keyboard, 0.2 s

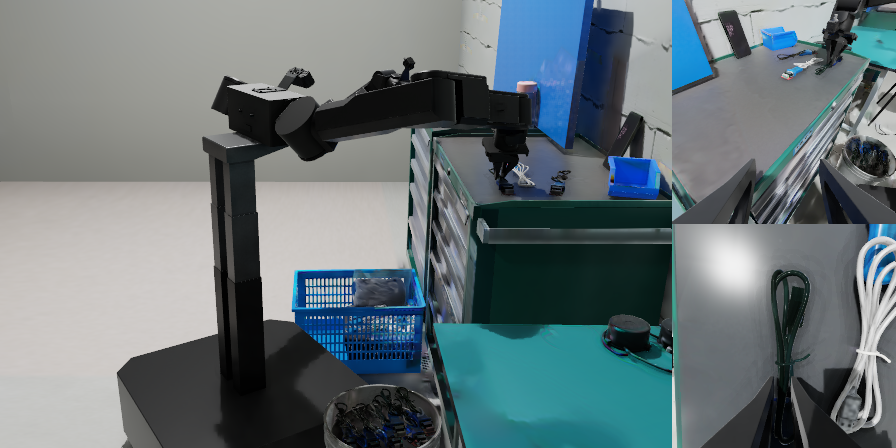R 409 486 1691, -1 94 34, 100 0 4, 13. L 258 386 2133, 60 31 -74, -78 0 -63, 48. Base. Camera 509, 0 34 94, 100 0 0

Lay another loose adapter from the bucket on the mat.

R> d4 f2 w4 i1 l1 z25 L> x1
